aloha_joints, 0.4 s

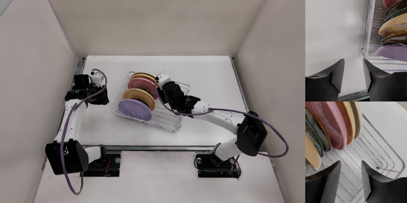R joints 50 84 59 -6 25 -3, 320 -33 190, 80 32 -51, 49 -84 24, 37. L joints 7 68 57 -44 18 9, 286 294 165, 58 -23 -78, -17 -97 16, 35. Camera -170 26 940, 50 1 -87, 1 -100 0
[0.115, 1.184, 1.000, -0.766, 0.307, 0.158, 0.40, 0.872, 1.464, 1.037, -0.098, 0.434, -0.045, 0.42]

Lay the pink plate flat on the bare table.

[0.123, 1.234, 1.013, -0.672, 0.445, 0.154, 0.39, 0.885, 1.538, 1.113, -0.049, 0.454, -0.145, 0.42]
